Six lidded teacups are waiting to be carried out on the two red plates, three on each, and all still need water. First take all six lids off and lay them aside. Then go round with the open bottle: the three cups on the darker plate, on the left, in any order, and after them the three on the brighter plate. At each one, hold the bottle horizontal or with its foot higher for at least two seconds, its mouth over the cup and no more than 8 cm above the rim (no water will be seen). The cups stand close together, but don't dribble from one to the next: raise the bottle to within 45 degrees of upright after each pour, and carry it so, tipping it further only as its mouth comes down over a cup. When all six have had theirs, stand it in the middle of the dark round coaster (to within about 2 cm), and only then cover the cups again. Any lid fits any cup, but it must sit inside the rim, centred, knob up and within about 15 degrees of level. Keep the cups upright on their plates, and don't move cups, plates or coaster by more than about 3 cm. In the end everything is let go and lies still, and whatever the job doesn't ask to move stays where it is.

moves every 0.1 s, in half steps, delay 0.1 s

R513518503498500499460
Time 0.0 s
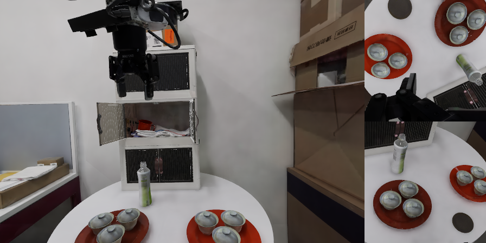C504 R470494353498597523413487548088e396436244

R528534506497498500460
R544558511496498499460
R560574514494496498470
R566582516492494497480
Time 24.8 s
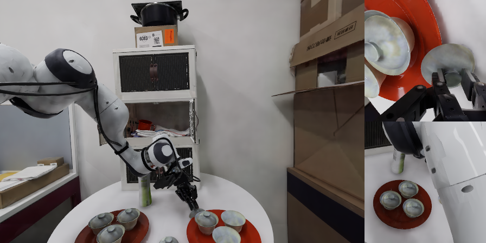C504 R510606413544587479442546568026e416480356

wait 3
R493480509
R485460516
R473456515510502510490
R463460509518504519490
R458476495525506527490
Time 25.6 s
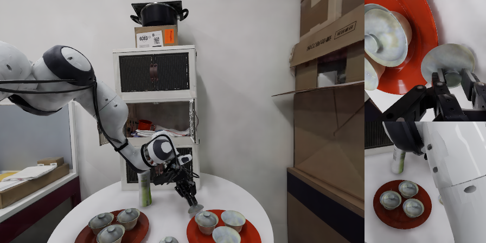C504 R509602416543588482441543569026e416478355

R457490487531506532490
R461500482536506533490
R462502481538506532490
R462508481538506529490
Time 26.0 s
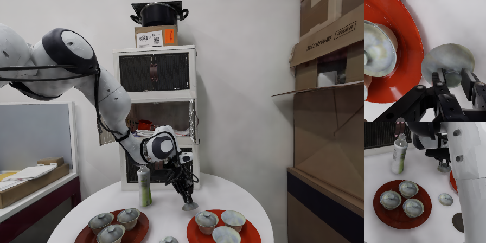C504 R503601416530595493439524575026e422470351

R461514482539504528490
R469530484528504519490
R482546484517502511490
R491542485508502503490
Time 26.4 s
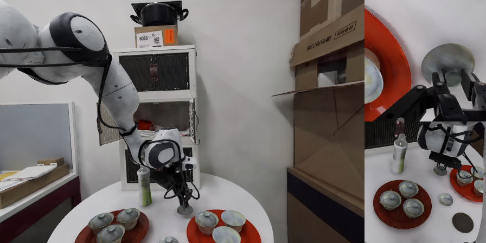C504 R499604415516598509438503578026e432464345

R493536489
R496526492503502500520
R501520493503504500520
R506516492503504500520
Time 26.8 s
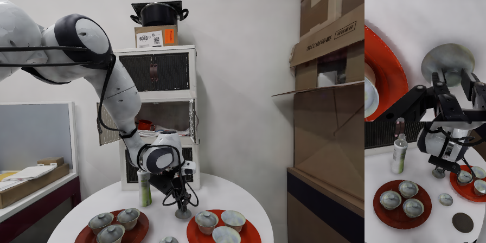C504 R497607414515598511438501578029e434465345

R507514491501504498513
R507492491
R507470491
R515430481500500500500
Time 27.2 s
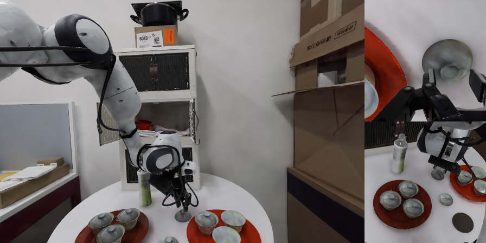C504 R497607415515598512438500578046e434464344

R522394469498498503500
R534398446492492507500
R542414426487488513500
R546440414485486513500
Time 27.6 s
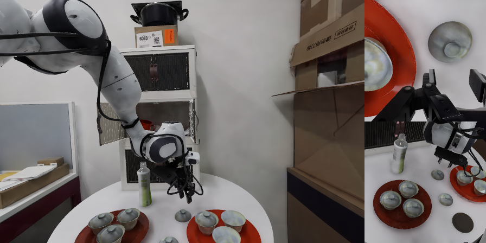C504 R502595414514598513436499577046e434459340

R555468406483484515500
R558488406482482514500
R556498414482482514500
R541502441487486510500
